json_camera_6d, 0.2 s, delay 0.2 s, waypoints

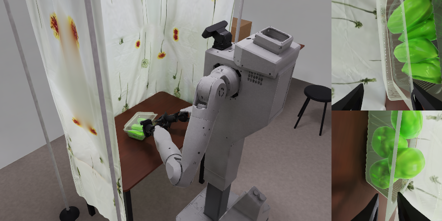R -64 87 2101, -89 25 39, -41 -80 -44, 23. L -154 101 1948, -52 -16 84, 26 90 34, 57. Base. Head 0 60. Camera 1317, 0 -83 -56
{"right": {"position": [-0.064, 0.087, 2.101], "rotation": [-0.202, 0.550, -0.810, -0.415, -0.797, -0.438], "gripper": 0.023}, "left": {"position": [-0.154, 0.101, 1.948], "rotation": [0.813, -0.396, 0.428, 0.262, 0.904, 0.339], "gripper": 0.057}, "base": [0.000, 0.000, 0.000], "head": [0.000, 1.056]}

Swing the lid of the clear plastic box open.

{"right": {"position": [-0.064, 0.088, 2.099], "rotation": [-0.202, 0.550, -0.810, -0.415, -0.797, -0.438], "gripper": 0.002}, "left": {"position": [-0.154, 0.101, 1.948], "rotation": [0.814, -0.390, 0.430, 0.259, 0.907, 0.333], "gripper": 0.058}, "base": [-0.001, 0.000, 0.000], "head": [0.000, 1.056]}
